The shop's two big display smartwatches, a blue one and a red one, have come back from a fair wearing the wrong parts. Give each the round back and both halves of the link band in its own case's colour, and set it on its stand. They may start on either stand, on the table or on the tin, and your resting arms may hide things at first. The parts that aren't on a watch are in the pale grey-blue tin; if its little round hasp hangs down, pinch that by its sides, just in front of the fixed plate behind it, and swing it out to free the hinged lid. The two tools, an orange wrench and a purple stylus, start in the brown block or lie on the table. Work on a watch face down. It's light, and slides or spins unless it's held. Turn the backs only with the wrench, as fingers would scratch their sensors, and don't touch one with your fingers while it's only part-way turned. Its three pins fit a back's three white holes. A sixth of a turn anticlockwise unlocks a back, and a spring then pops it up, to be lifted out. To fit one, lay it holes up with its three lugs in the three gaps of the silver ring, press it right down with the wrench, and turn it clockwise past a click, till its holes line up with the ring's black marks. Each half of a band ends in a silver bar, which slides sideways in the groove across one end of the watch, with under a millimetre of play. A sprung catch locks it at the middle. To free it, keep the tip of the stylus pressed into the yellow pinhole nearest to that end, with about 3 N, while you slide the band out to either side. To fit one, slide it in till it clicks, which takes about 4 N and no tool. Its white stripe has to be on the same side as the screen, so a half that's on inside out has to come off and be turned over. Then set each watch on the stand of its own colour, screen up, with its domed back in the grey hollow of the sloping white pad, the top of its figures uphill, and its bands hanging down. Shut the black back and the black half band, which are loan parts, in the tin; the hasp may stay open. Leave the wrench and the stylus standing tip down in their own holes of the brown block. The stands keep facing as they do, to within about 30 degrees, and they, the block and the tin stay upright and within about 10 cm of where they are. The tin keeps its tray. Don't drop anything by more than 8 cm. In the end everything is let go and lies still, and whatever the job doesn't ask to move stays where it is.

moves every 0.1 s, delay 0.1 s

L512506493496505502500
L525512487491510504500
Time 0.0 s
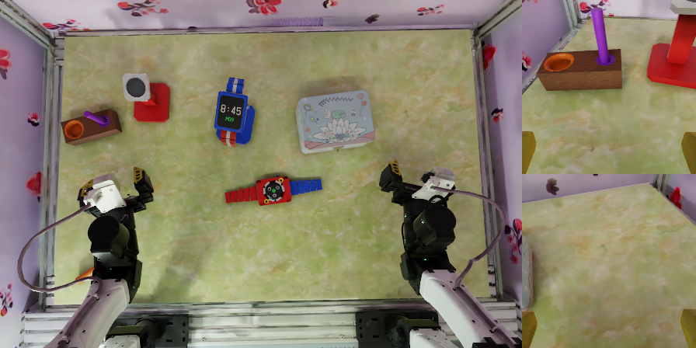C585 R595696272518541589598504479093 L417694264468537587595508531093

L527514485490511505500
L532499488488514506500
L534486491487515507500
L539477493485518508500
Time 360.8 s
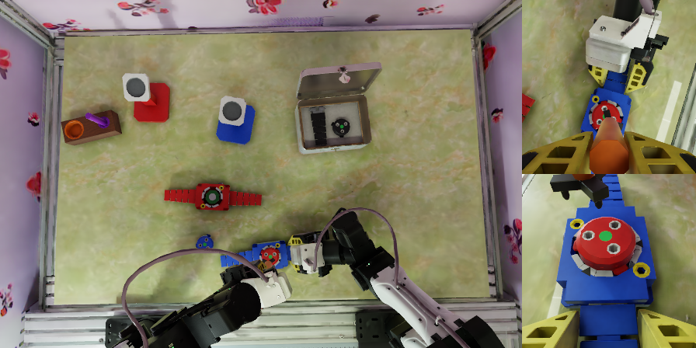C585 R521714216419557489487501599035 L508678212556579526540502408017

L502498502
L502498502
L502498502
L502498502
L502498502
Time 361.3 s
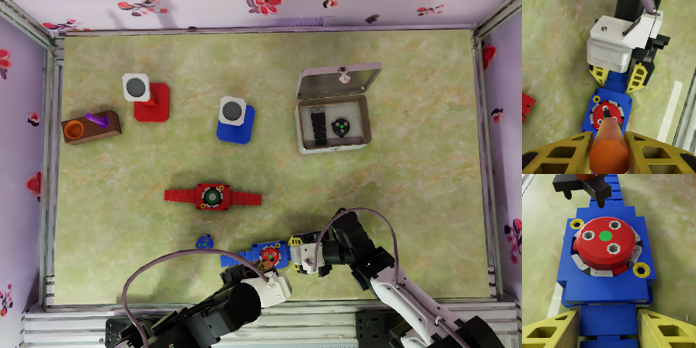C585 R521714216419557489487501599035 L508678212556579526540502409017

L501499501
hold
hold
hold
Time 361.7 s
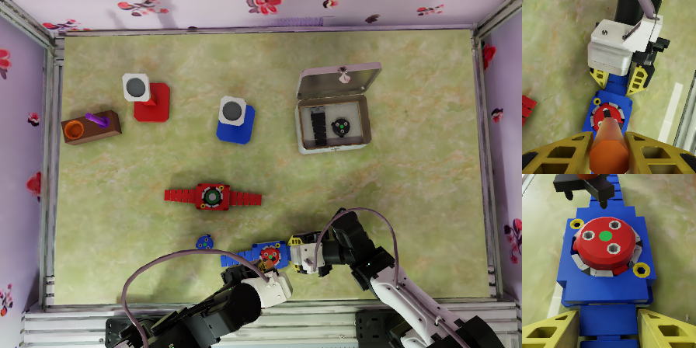C585 R521714216419557489487501599035 L509677212557578527540502409017

hold
R501501499499500499520
R501500499499500499520
R501499500499500500515
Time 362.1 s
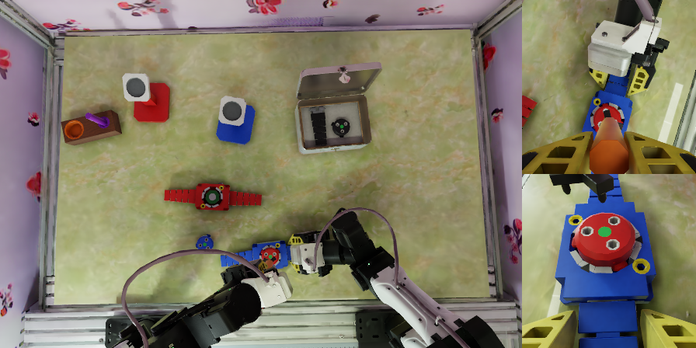C585 R522715216420559489488502599046 L509677212557578527540502409017

R498495502
R498496502
R498496503
R498496503 L485501504501494500490
R498496503 L471501508502488499490
R498496503 L464500510502485499490
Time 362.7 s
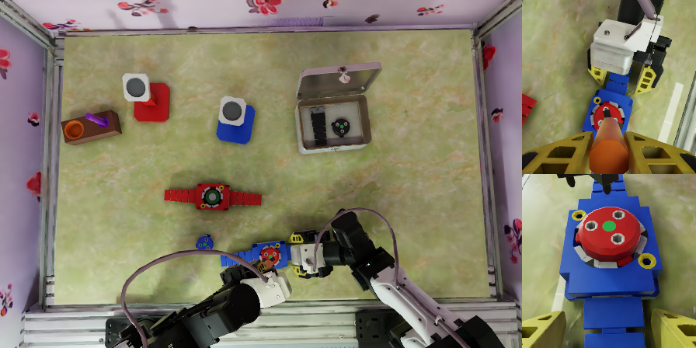C585 R522715215420559489488503599054 L507678212556578528542503409018

R500487504505501504500 L459497511503481498490
R503478506508502506500 L457499508503479499490
R503476506509502506500 L463504504501482500490
R501467508511502509500 L460505504500481501490
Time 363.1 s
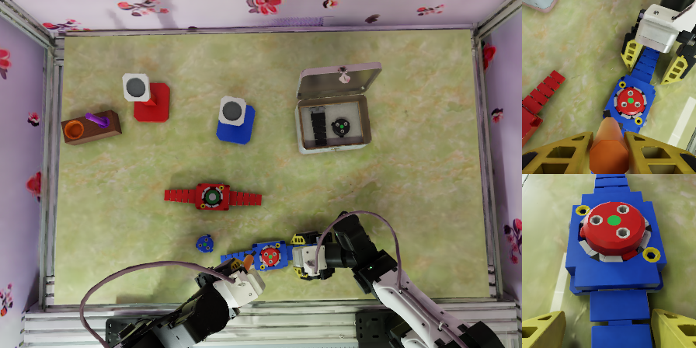C585 R524715214421561491490502599054 L496676214554573541556505418018

R497458511514501513500 L455507504500479502490
R495458512514500514500 L460509502499482503490
R491454511516498514500 L457508501499480503490
R489451508518496515500 L454509502499478503490
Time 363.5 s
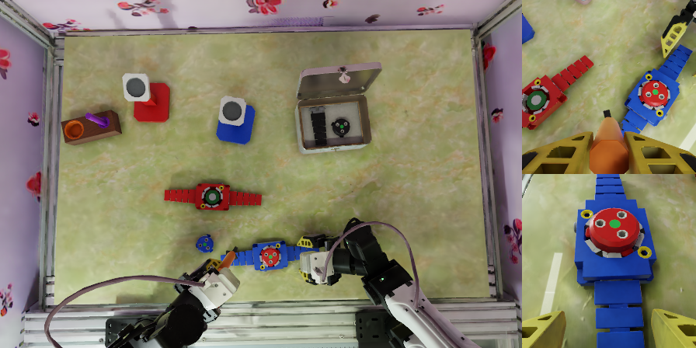C585 R527710214420560498493495600054 L485675215549570553570505429018

R489455506516496514500 L459510501498481503490
R488465503515492508500 L455510500499480503490
R487476500513489501500 L452509500499478503490
R487479500512489501500 L459511500498482504490
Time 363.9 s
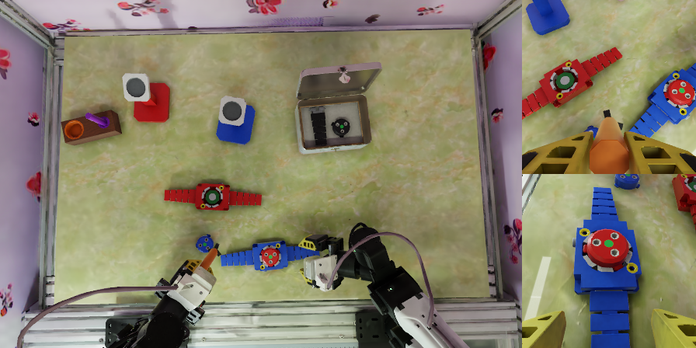C585 R527705214419558501492487599054 L474675216540567563582505443018

R481472506514487499500 L457509500498480503490
R477468510515486496500 L454508500499478503490
R476466511514487499500 L462510498498483503490
R476469510513487496500 L459510498498481503490
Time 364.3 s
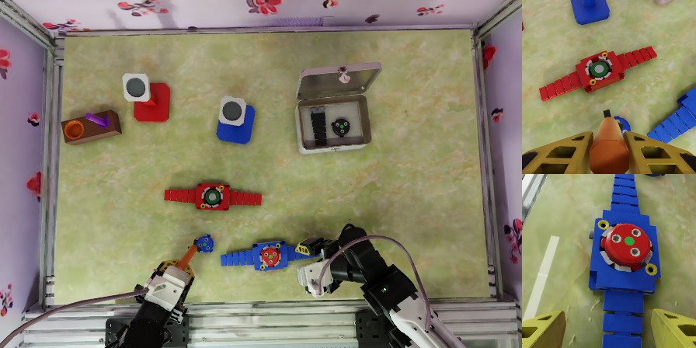C585 R525704212426567496481484597054 L463675217529564571591504460018

R477475507510487492500 L457508499498479503490
R473473506510484489500 L450508500499475502490
R471472507510484488500 L449507500499474502490
R473474506510484487500 L449506501499474501490
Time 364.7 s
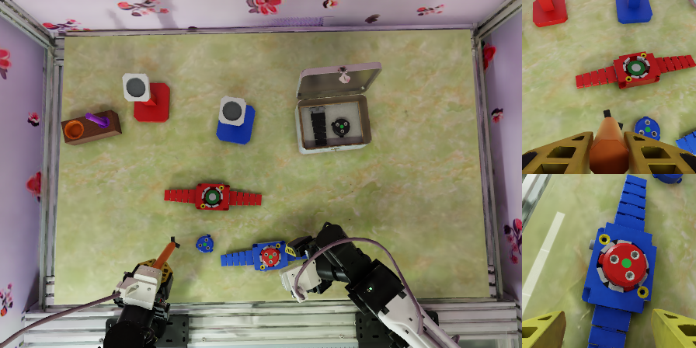C585 R520701213438578492466482592054 L451674218513561578598503481018

R475477504509484486500 L451506501499475501490
R475487505505487489500 L452505501499477500490
R476494506502491492500 L460505500499483500490
R477499507500494495500 L469503500500489499490
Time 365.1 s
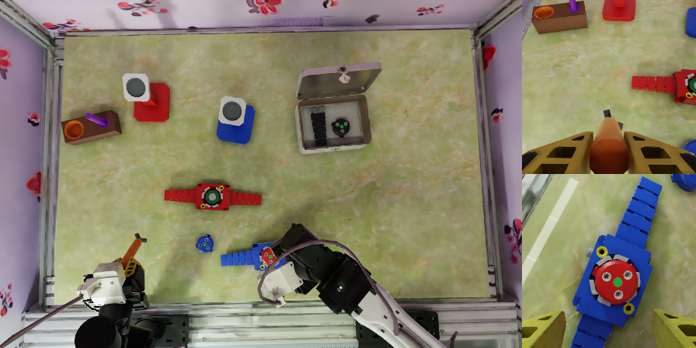C585 R515699213456589490450486586054 L433675219487560579599503514017

R479498506499496499500 L481501501501495499490
R479495507500496504500 L488498503503498499490
R479493506500497506500 L492497505503500499490
R479491506500497508500 L494497505503501499490
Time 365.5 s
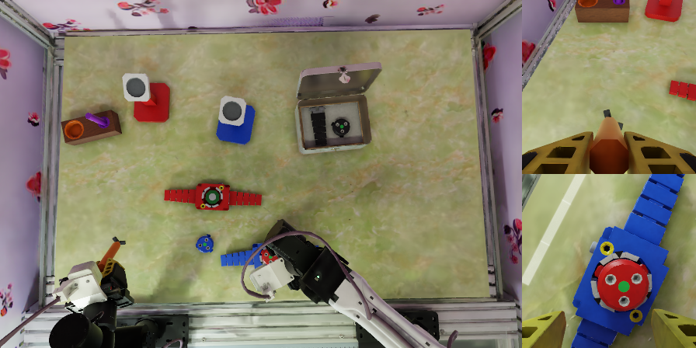C585 R515704213468594486447495585054 L423677217475561576596502529017

R477490507500497509500 L495496505503501499490
R476489507501497509500 L497496505503502500490
R476488508501497509500 L498497505502502500490
R476488508501497509500 L497497505502501500490
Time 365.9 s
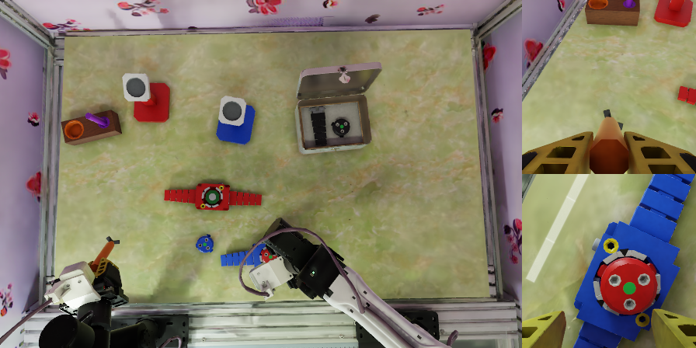C585 R515706213471594484447498585054 L419677217473560575594501533017

R476489507501497509500 L495497505502501500490
R476488507501497510500 L497497505
R476487506501497510500 L500498505
R476485506501497511500 L504499506501504500490
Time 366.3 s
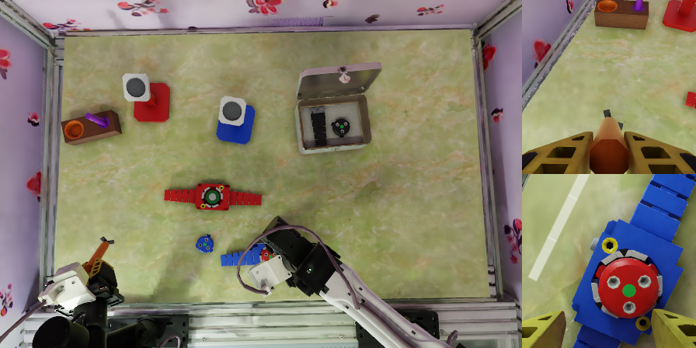C585 R515707213472595483447499585054 L417676217470559575593501536018

R476484507502497511500 L505499506501504499490
R476484507502497511500 L504499505501503499490
R476484506502497511500 L503498505501503499490
R478486505501498510500 L503499504
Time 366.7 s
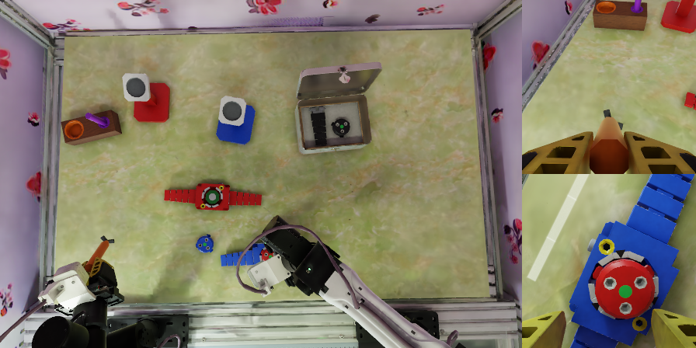C585 R514706214471594484447498585054 L417676218471558576594501535018

R483491502500498509500 L502499503
R488494501500499506500 L502499502
R492497501500499504500
R495498502
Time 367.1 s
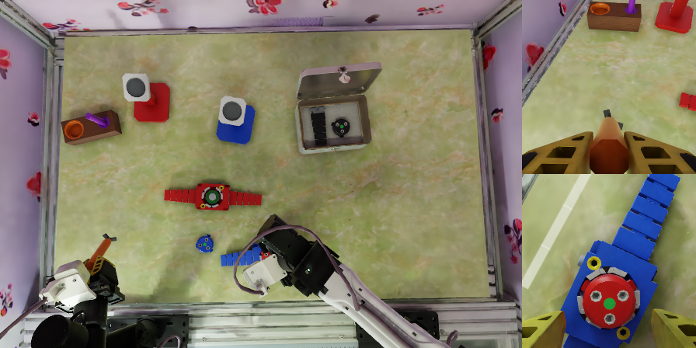C585 R510704214466592483446495584054 L418676219473558577594500533018

R497499502
R500500501
hold
hold
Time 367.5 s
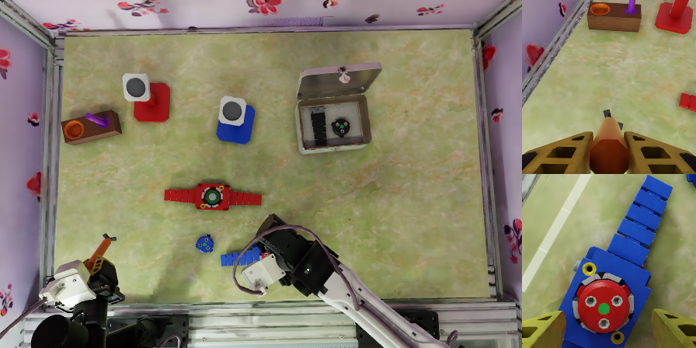C585 R509703214464592483445494584054 L418676219473558577594500533018

hold
R501506500499501498500
R501510500498501497500
R500510500498501497500
R500509500498502497500
R499507501498502498500
R499506501499502498500
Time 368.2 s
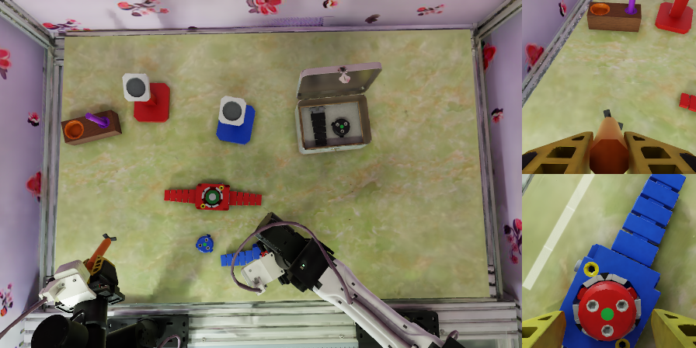C585 R509707214467592481445497584054 L418676219473558577594500533018

R499507500498502498500
R500507500498502497500
R500507500498502497500
R500508500498502497500
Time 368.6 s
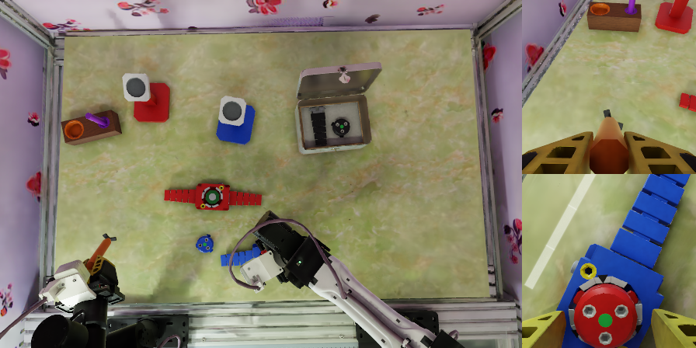C585 R509709214468593480445499584054 L418676219473558577594500533018

R501505499498502498500
R501503499
R501503499
R501503499
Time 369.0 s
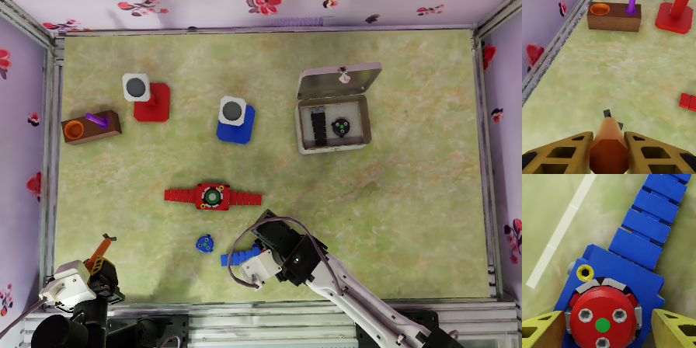C585 R509710215469593479445500584054 L418676219473558577594500533018

R501503499
R501503498
R502503498
R502503498
R502503498
R502503499
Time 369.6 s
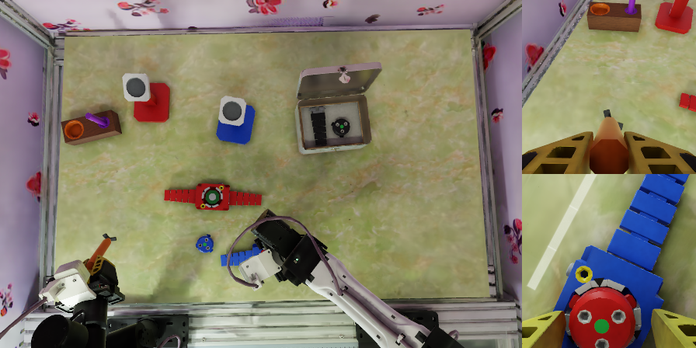C585 R508710215469593479446501584054 L418676219473558577594500533018

R502503499
R502503499
R502503499
R502502499500500499473
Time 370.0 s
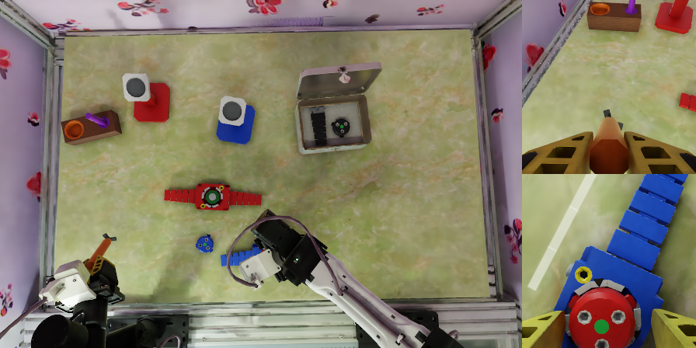C585 R508710215468593479447501585054 L418676219473558577594500533018

R502502499500499499473
R502502500501500498486
R503502500501500498486
R503502500501500498486
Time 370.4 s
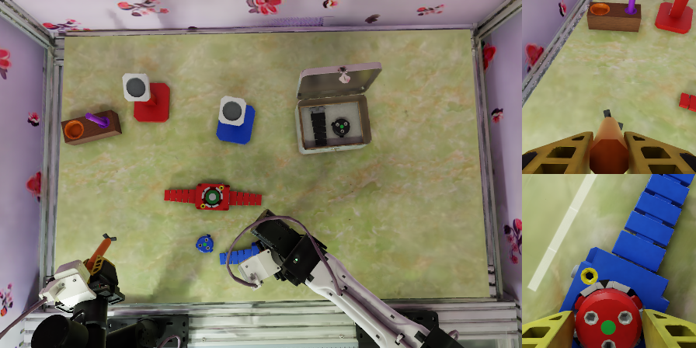C585 R508710214468592479447501585042 L418676219473558577594500533018

R503502500
R503502500
R503502500
R503499500501500499490
R502496500502500500490
R502490500503500502490
R502484500504500503490
R502476500506500505490
R502468500507500507490
R501469501506500508490
R500472502505500507490
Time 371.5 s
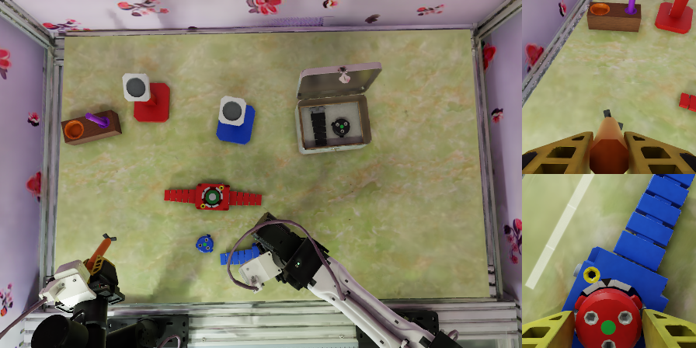C585 R508708214468593481446498584042 L418676219473558577594500533018

R500479501503500505490
R501483501503500505490
R501483501503500505490
R501483501503500505490
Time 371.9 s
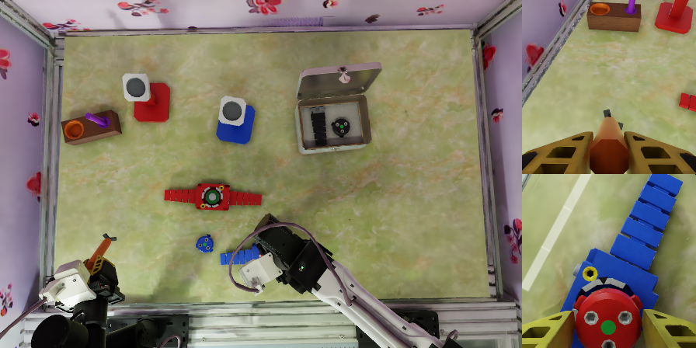C585 R508706214466592483446496584042 L418676219473558577594500533018

R500483502503500505490
R499487502502500504490
R500494500
hold
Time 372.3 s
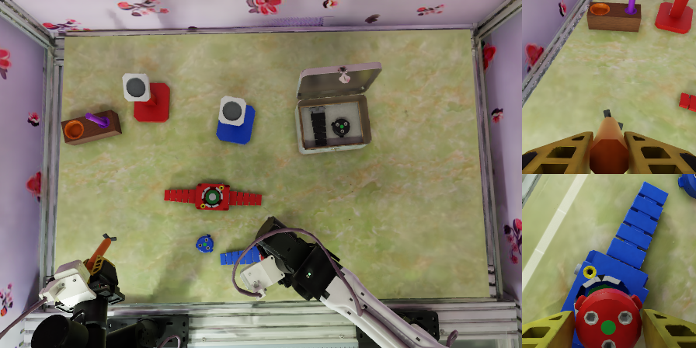C585 R508702214462592486447491584042 L418676219473558577594500533018

hold
hold
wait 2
R491499512499508500490
R482497525498516500490
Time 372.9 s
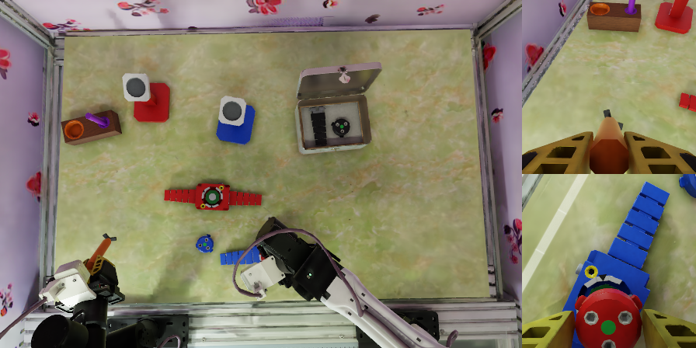C585 R508702214462592485447492584042 L418676219473558577594500533018

R482497525498516500490
R476499529498520500490
R474503528498522499490
R469503533498526499490
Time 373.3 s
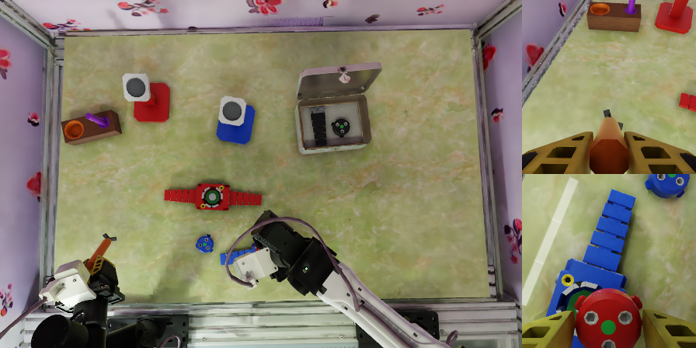C585 R504700219460591488459494591042 L418676219473558577594500533018

R466501538499529499490
R466500540500531500490
R465501540500531500490
R465502539500531499490
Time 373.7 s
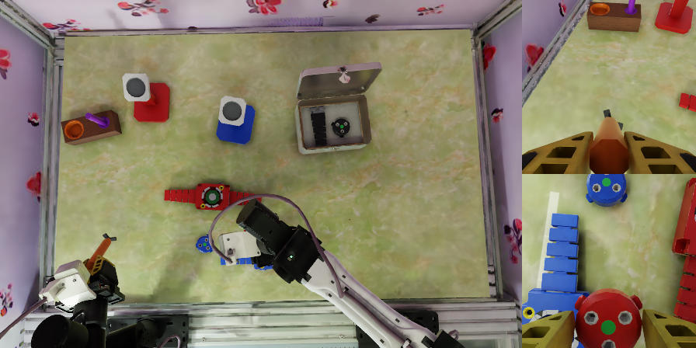C585 R496699228459591495483498599042 L418676219473558577594500533018

R464503538500531499490
R466503537500531499490
R469504535500531499490
R471506534499531498490
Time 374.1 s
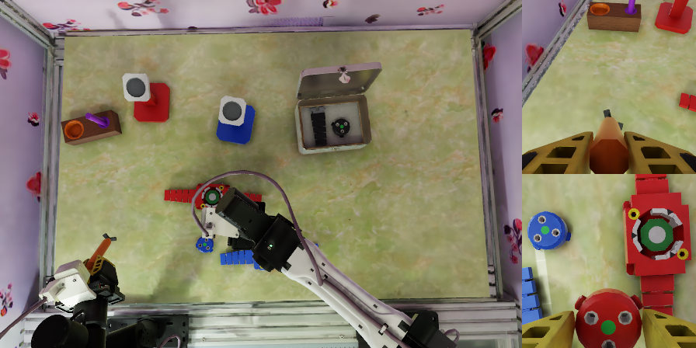C585 R486697238458590506511499599042 L418676219473558577594500533018

R473508532498531497490
R482510523499524496490
R485511519499521496490
R487512516499518496490
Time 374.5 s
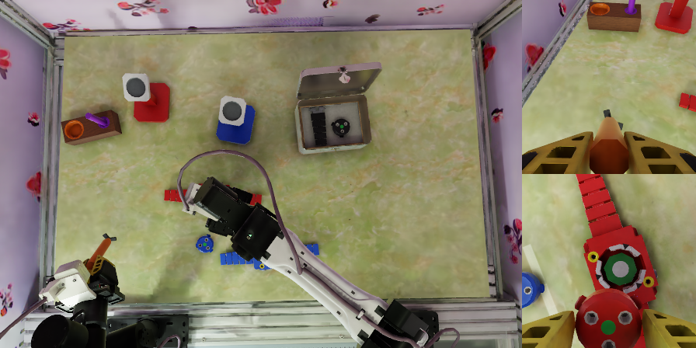C585 R478696246459590514535501594042 L418676219473558577594500533018

R483511518500517496490
R485512516501514496490
R490517511501511496490
R494520507501508496490
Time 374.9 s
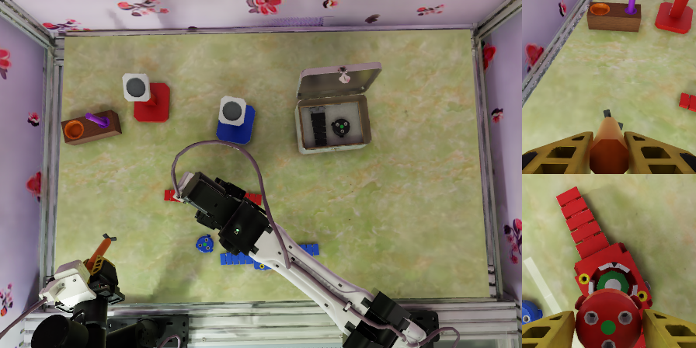C585 R474696250461590518546503589042 L418676219473558577594500533018

R495522506501506496490
R493522506502505496490
R491522507502504497490
R490521507503504497490
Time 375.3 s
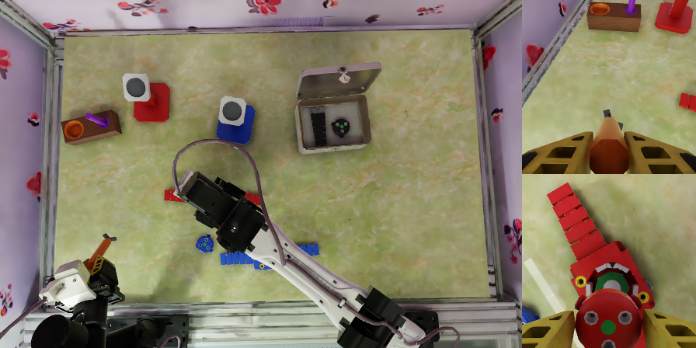C585 R474699250463591517550503587042 L418676219473558577594500533018

R491516508503503498490
R491512508504503499490
R491509508504503499490
R491509508504503499490
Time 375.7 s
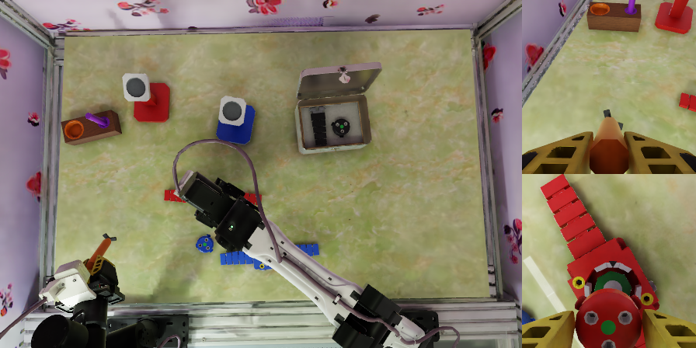C585 R474701250465592517551504586042 L418676219473558577594500533018

R491509508504502499490
R491509508504502499490
R492509506504502499490
R495506505503502500490
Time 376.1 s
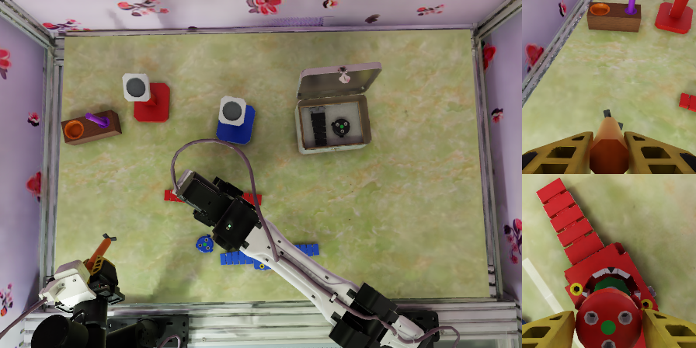C585 R473702250466592518551502586042 L418676219473558577594500533018

R496501504
R497497504
R498498503
R499499501
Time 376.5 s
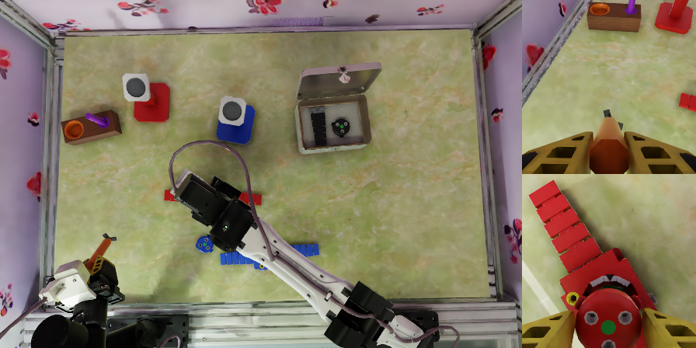C585 R471704251466592521553500585042 L418676219473558577594500533018

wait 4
R501503500
R501506500499500499490
R501509500
R501512500498500498490
R501512500
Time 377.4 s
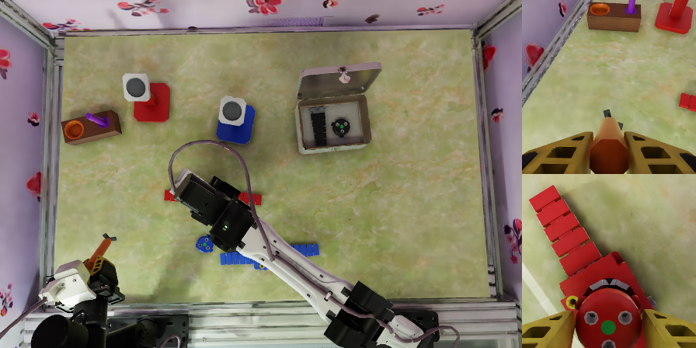C585 R471704252466591521553500585042 L418676219473558577594500533018

R501513500
R501511500499500498490
R501508501
R501507500
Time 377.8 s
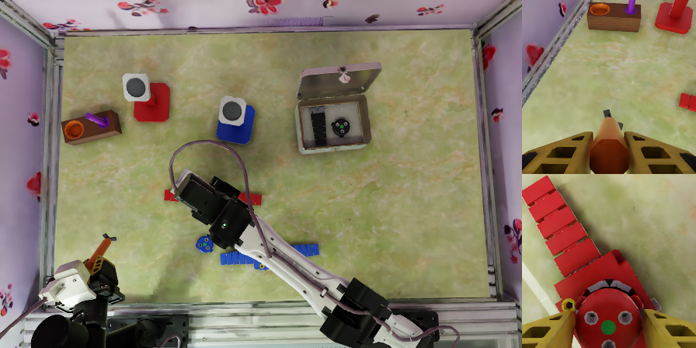C585 R471707251467592520553500585042 L418676219473558577594500533018

R501505501
R501503501
R501503501
R501503501
R501503501
R500503501
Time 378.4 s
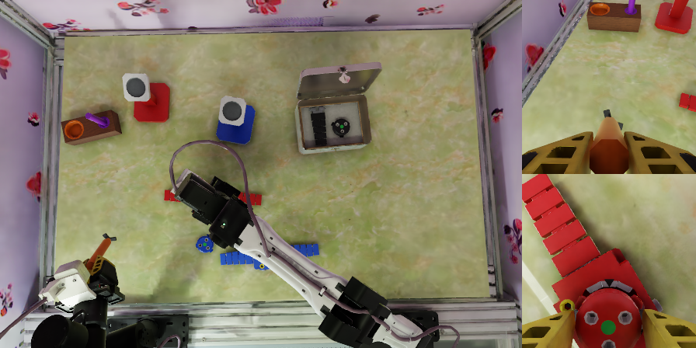C585 R471708251468592520553500585042 L418676219473558577594500533018

R500501501
hold
hold
hold
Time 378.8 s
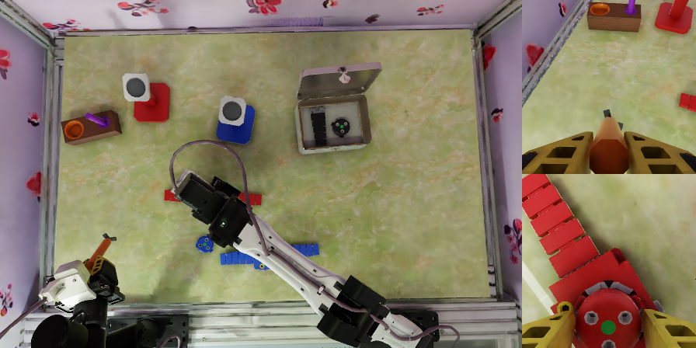C585 R471708252468593520553500585042 L418676219473558577594500533018

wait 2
R503500502
R504500504499501500490
R504500503
R503500502
R503501502
R503501501
R503501501
R503502501
R503503501
R502504500
R501504498
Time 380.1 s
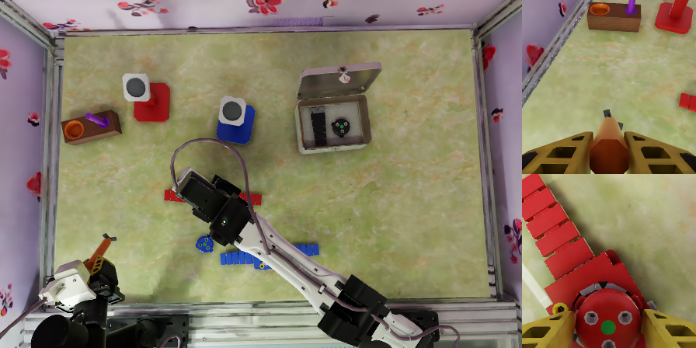C585 R472708253468592521553500584042 L418676219473558577594500533018

R500504498
R500504497
R500504497
R500504497
R500505497499500499490
R501506498
R501507498
R500505498
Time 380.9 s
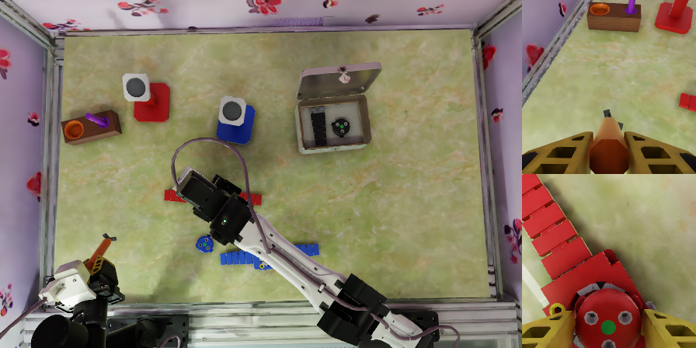C585 R472709253468593520554500584042 L418676219473558577594500533018

R500504498
R500504498
R500504498
R500504498
R500504498
R500504498
R501504498
R501504499
R501504499
R501504499
R501504499
R502504499
R502504499499500499514
R502504498499500498514
R502503498499500498511
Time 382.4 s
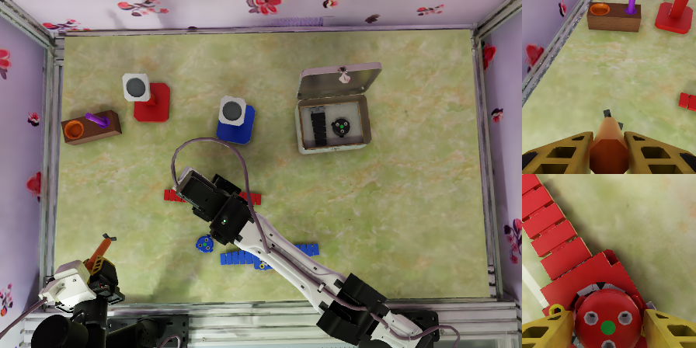C585 R472709253468593520554500584049 L418676219473558577594500533018

R502499499
R502499499
R502499499
R502499499
R502499499
R502493499500500500500
R501486499501499501500
R501480499502500502500
R501474499502500503500
R501474500502500503500
R501475500502500503500
R501475499502500503500
R501474499502499503500
R501474499502499503500
R501474499502500503500
R500475499503499503500
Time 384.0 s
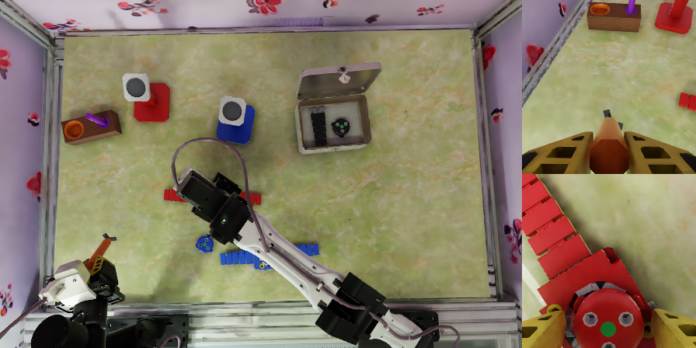C585 R472710252469593520554500584054 L418676219473558577594500533018

R498476501503500504500
R496480503503500505500
R496489503503500503500
R497498502
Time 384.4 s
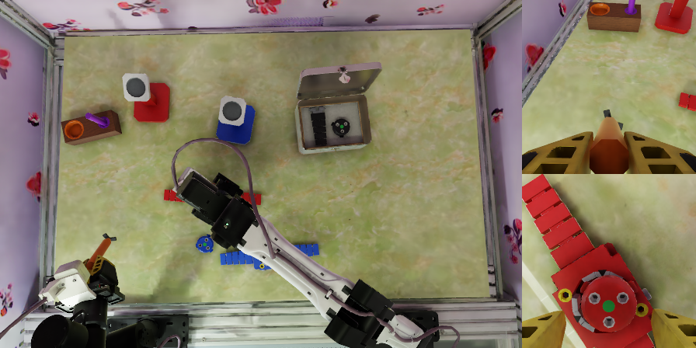C585 R473704252468592521554500584054 L418676219473558577594500533018

R497503502
R497503503
R497502503
R497502503
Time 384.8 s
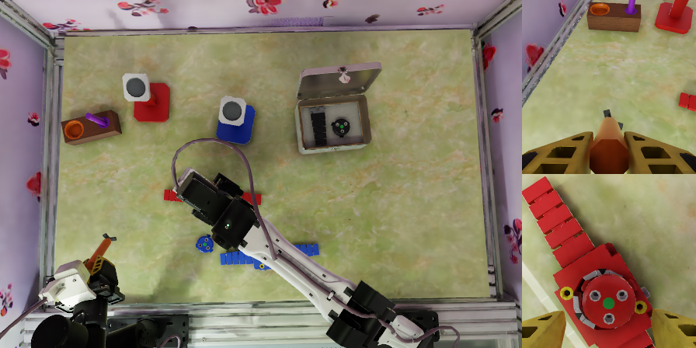C585 R473703252467592521554500584054 L418676219473558577594500533018

R497503503
R498503502
R499503501
R500504501
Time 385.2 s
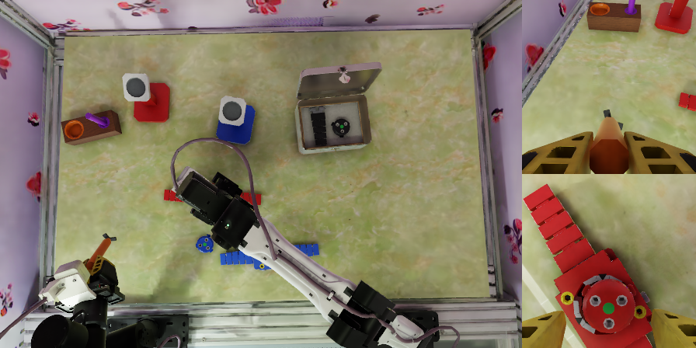C585 R472703253466591522554500584054 L418676219473558577594500533018

R500504501
R501508500499500499500
R502512499498500498500
R502512499498500497500
R502515499497500497500
R501518499497500496500
R501518499497500496500
R500518499497500496500
R499515500497500496500
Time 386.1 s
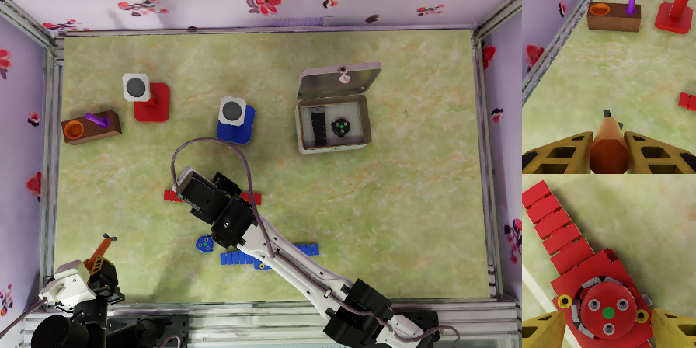C585 R472705253467592521554500584054 L418676219473558577594500533018

R499513501497500496500
R501514499497500496500
R505515497496500495500
R506514496496500495500
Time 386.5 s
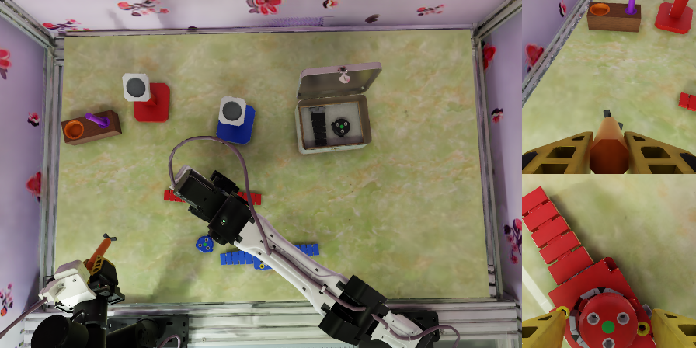C585 R470706254467592522554500584054 L418676219473558577594500533018

R506514496496500495500
R505513496497500496500
R504511497497500496500
R504510497497500497500
